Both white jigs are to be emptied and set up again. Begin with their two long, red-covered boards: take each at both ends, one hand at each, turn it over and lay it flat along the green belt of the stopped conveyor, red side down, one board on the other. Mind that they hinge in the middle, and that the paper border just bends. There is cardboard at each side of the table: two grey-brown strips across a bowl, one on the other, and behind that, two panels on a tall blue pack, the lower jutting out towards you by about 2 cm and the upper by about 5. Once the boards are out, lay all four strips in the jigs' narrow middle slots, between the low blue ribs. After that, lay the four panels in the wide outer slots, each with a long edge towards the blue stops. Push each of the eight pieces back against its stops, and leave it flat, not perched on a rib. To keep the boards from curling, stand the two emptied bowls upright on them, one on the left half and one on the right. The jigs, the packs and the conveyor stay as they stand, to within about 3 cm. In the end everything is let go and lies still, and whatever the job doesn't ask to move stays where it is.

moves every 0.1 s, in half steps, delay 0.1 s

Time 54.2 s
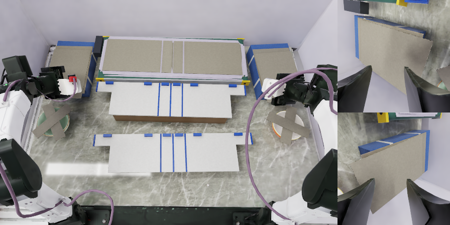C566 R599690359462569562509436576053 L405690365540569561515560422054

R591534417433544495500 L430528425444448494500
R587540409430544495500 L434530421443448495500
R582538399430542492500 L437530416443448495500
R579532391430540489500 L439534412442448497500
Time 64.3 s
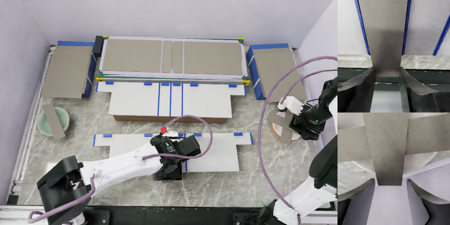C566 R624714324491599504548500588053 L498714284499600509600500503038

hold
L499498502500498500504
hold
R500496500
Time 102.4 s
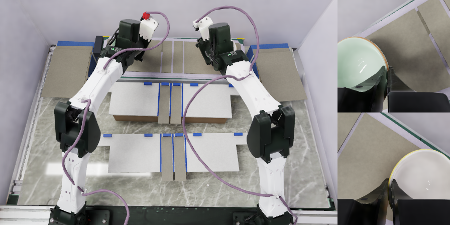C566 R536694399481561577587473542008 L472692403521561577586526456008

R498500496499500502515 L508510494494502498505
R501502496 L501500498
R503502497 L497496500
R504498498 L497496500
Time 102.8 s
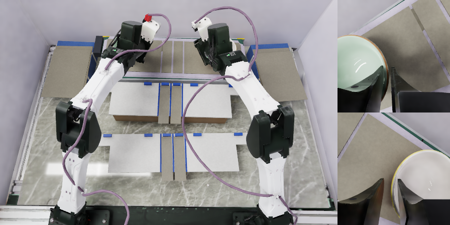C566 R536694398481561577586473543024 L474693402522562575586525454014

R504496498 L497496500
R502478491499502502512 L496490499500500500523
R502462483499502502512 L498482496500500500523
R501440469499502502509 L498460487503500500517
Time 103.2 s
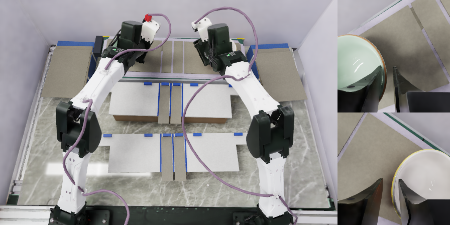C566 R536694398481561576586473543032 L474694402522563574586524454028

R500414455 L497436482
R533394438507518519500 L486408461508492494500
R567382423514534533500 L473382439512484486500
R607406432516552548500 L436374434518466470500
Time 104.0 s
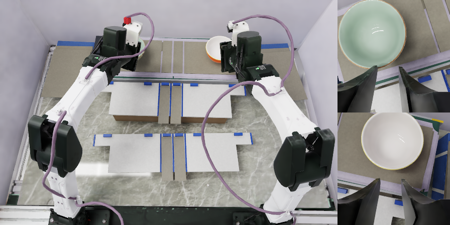C566 R555683382490556582599497514036 L463685387519563576596506472037

R627480491532562570500 L364458504535428435500
R625468487539562571500 L371452499541430435500
R628462484543560569500 L371442496548432436500
R629468474546560569500 L370438491552432434500
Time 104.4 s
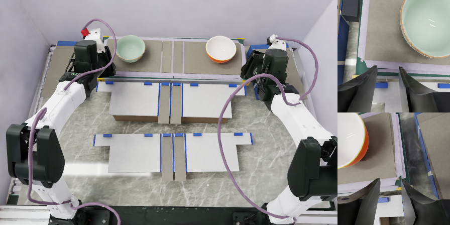C566 R575690377502549587595527482036 L442692383507558581597479507037

R627474467547558568500 L366440487554432435500
R623480456550556567500 L369446476556434435500
R621480449551556566500 L372452468558436436500
R615478441554554566500 L376456456559438438500
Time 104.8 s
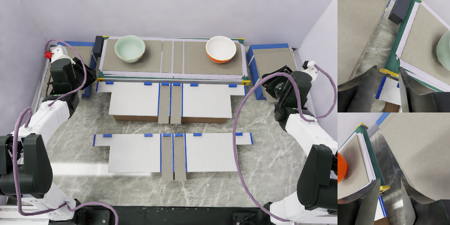C566 R594695369517540590572557461036 L422696377493548587579449534037

R612476433558554564500 L377454449562438440500
R604480423562552562495 L382454440565440440500
R599484414564552561495 L387454431568440443500
R586490416563548555500 L394458421570442444495
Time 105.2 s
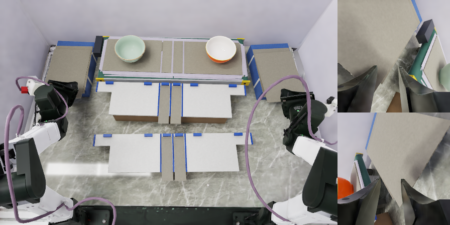C566 R611701355533532589537582457034 L405704366478540589546424546037

R575500420562544551500 L398462414573442447495
R552514450549532538500 L413482417565448453495
R532520472540522527500 L428494427560454462500
R520494496532512512500 L453490459549468477500
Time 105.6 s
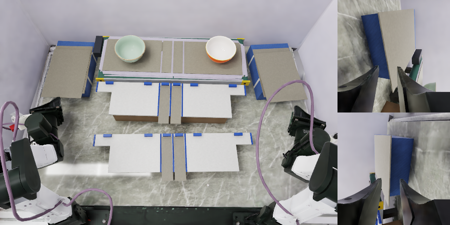C566 R620709342546525585506595469032 L392710352463531588510407536031

R517474502526508501500 L466476481542478491500
R514464502520506496500 L473450498537484503500
R513470501514504496500 L476442500530486508500
R511484499507504498500 L481446497523488510500
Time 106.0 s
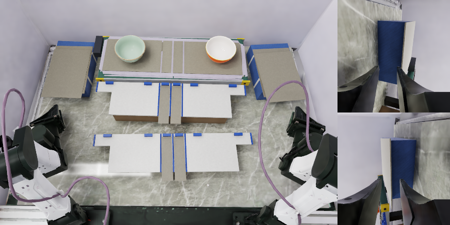C566 R621708343547518587502598479032 L389715349458525587496404526031

R513492498504504498500 L481456494518490510500
R510496498 L481464491513490509500
R510498498 L481470491511490509500
R507502498 L485476493509492508500
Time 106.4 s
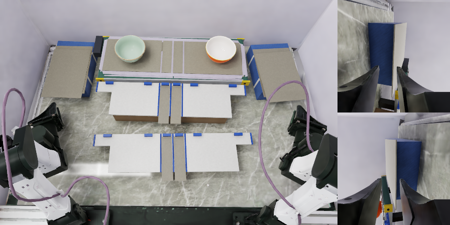C566 R622706343547515587502598482032 L388711350457520588497402521031

R504504498 L490480494506494508500
R503506500 L493486496503496505500
R501504498 L497492497
R501504498 L498496499
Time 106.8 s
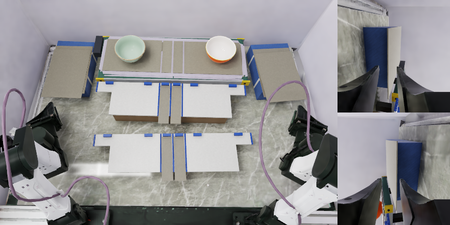C566 R622706343548514587502598482032 L387709349454516587498402517031

hold
L500496500
L502496501
L502496501
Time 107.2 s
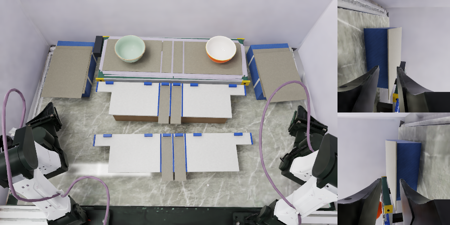C566 R622706342548515586502598482032 L387709349453516587499402518031

hold
hold
L503504500
L503506500
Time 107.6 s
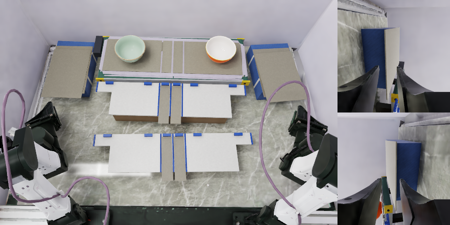C566 R622706342548515586502598482032 L387708349453515587500401517031

L503506500
R496514520 L506516521
R493526542 L509524542498498499500
R489528565 L509528563498494499500
R487512585 L511534579500492497500
R490486581510498495500 L506528566498492496500
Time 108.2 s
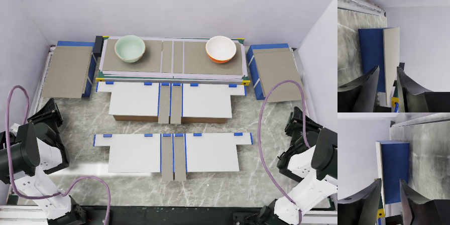C566 R622713346548520585500597478032 L388709355453514587501401516031

R495482570508500497500 L497524553498492496500
R497486546 L492522530497494495500
R497494531 L494522519497494495500
R494498522 L501526508495496493500
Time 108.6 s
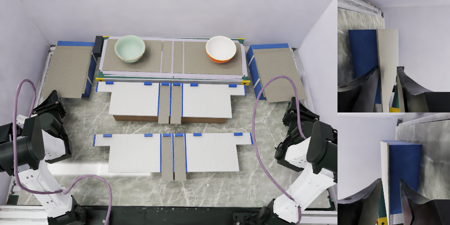C566 R621712354549515586502598481032 L388709362451513586501401515031

R494498519 L502524507497498495500
R493492520 L503518508497498495500
R491488519 L503512508
R491482519503496500494 L503506508498500496493
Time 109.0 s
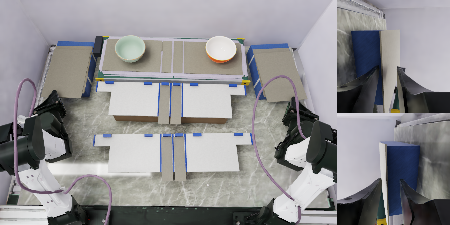C566 R622712355550516585502598480032 L388710362450514585500401517031

R491476519503496500494 L502500507500500497493
R492458522504496498481 L501476508500500497481
R492436525506496500484 L501454511501500498485
R492416525505496497478 L501430514504500498480
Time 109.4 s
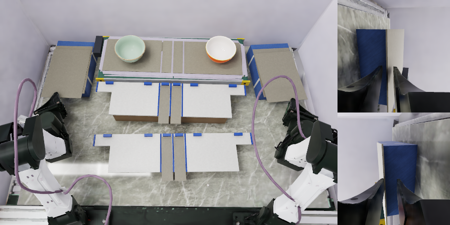C566 R622712355549518585500598479017 L388712362450518585499402520015

R492408525505496497488 L500412516507500498490
R489390504505496497495 L503398487
R486374480 L507402456
R474366445504496498500 L518408418494500498500
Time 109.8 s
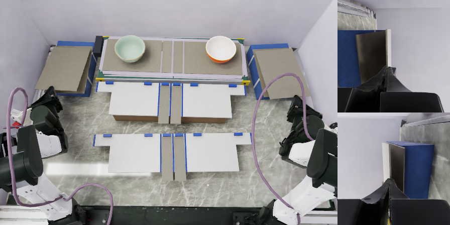C566 R622702355549518585501598479002 L388698362450514585499401516002

R464378413 L527410393
R447416390494486500499 L540434384491512498499
R437446384489476504499 L549458383489522498499
R422470395485456502499 L560478391486540498499
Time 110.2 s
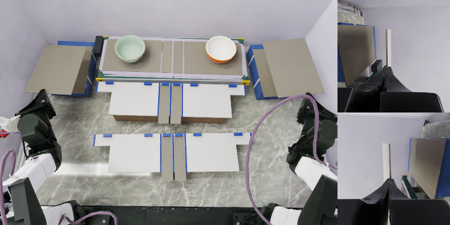C566 R617679342549510586504599486002 L392679347450510586501401513002

R408482404483442501499 L575496401483556498499
R400498420479428500499 L586512416479570500499
R390514428476418500499 L596522427476578500499
R381522433473408498499 L606530433473584500499
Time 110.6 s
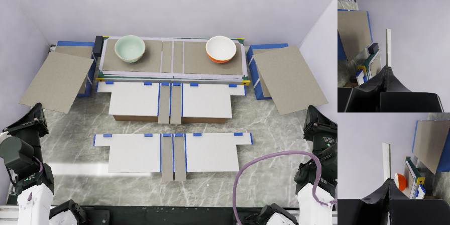C566 R610671327533511594509599485002 L398670330466510593506401513002

R376514435474402496499 L612528436472590502499
R375496439481400491499 L615516435475596505499
R377478441488398487499 L616500434479600509499
R385482443493404486499 L616498434485602511499
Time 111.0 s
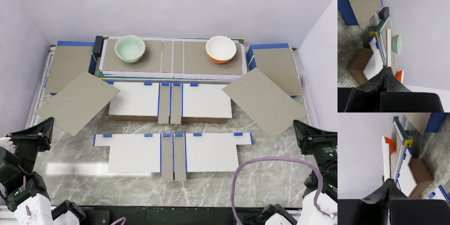C566 R598675318497525597516596476002 L409674321499523597514404522002

R394494445494410489499 L613506434486600509499
R404502446495418490499 L603516436488594508499
R408502447497422492499 L595518437492588506499
R413500448499424492499 L588520439495584506499
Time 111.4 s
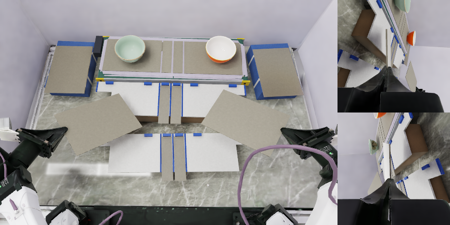C566 R587676312465533588531592478002 L421675314536533587531407522002

R407502448502422491499 L587520440498582506499
R407512448506422500499 L584530443503580497499
R410518448509424508499 L578536446505574488499
R425522458510442516499 L561538458506554481499
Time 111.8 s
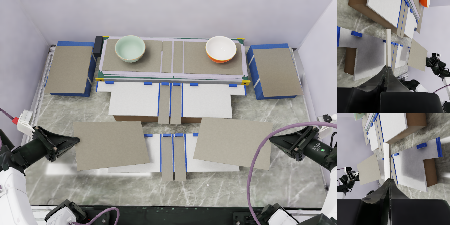C566 R578682307440541569544589485002 L430681308562541567543411514002

R443522469513460519499 L546530468510534479499
R460498481517478517499 L530508481511518481499
R466486487514486517499 L525496487509510481499
R469476489510492519499 L519484493506506481499
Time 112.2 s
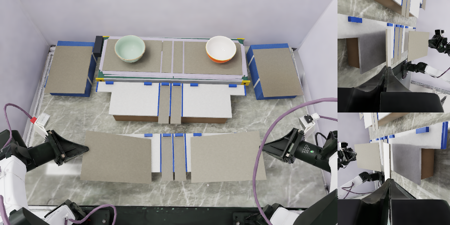C566 R573689304428540557546589495002 L435689304573540555545411505002

R473472492506494521499 L518484494501504480499
R473472492503496521499 L518484494501504480499
R473472492502496523499 L518484494500504479499
R474474493501498520499 L518484494499502480499
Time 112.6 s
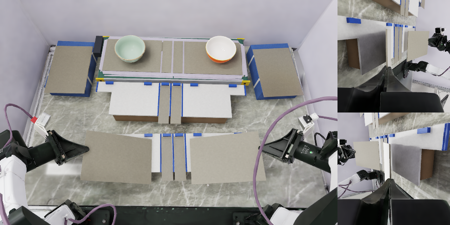C566 R573689303426538556545589499002 L435688304574538555544410502002

R481478494501498517499 L515486495499502483499
R487486497499500513499 L510488495499500489499
R494492498499500507499 L504492498500500494499
L501496498
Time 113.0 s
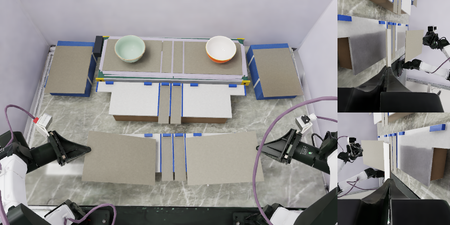C566 R570686302423532555538592500002 L437687303577533554538407502002

hold
hold
hold
hold
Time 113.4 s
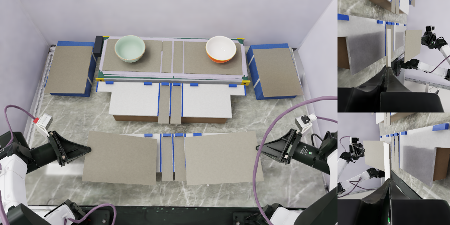C566 R570685302423531555537593499002 L437686303578532554536407502002

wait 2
R507520504 L500520503501498498499
R513540506501500498499 L500542506
R518558510 L500554506503498497499
R522566511503502500499 L498552509
R524562513508502497499 L492544512507498498499
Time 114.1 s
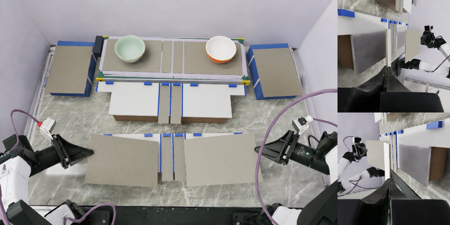C566 R570691302421531553534594497002 L438692302578532554535406504002

R525558511510504495499 L489540512508498499499
R523546510510504495499 L492544512507498501514
R519538509508504494499 L494552510506500505505
R512532508508502494499 L498558509506500508513
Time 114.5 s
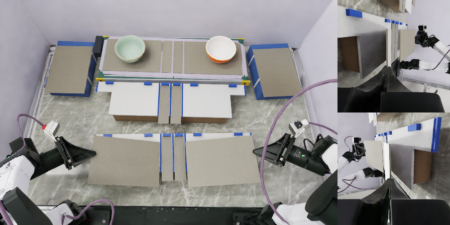C566 R572699303421530554534594498002 L439698302579528554531405504007

R506528505507502495499 L498558511506498508506
R500532506505504497514 L498560511506498508518
R493538505504502495510 L495558512506498508510
R492548503503502497522 L491554513506500508507
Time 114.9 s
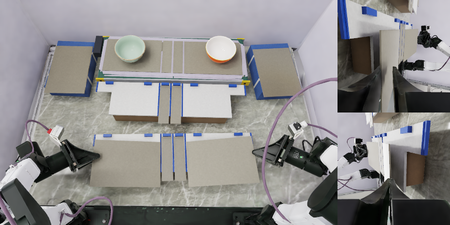C566 R572704303422529555535594500008 L439706302579528554531405504022

R496548507503502497512 L491550513506500508500
R505542510503502497510 L491540511506500508500
R509534511 L493532508508500509500
R509524511 L493524508508500509511
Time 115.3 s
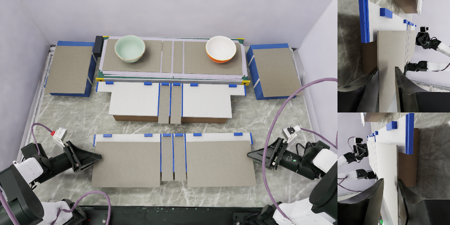C566 R570710303422530555534594499025 L439712303579528554531405505025

R506520508 L493522508506500508511
R505514507504502495516 L489518506505500507520
R503510505503502497516 L482514506505500507513
R523506504501502498521 L462510504503500508511
